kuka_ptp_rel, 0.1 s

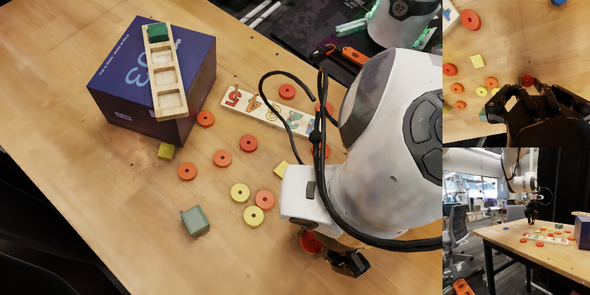R joints 4 35 18 -93 -15 128 37, 653 233 33, 2 0 -100, 16 99 0, 35. Camera 830 208 556, -30 -35 -89, -75 66 0

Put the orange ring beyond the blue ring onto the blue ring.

PTP_REL {A1 0.12, A2 -1.80, A3 0.54, A4 -2.37, A5 0.15, A6 0.58, A7 1.37}
GRIP(0.3)
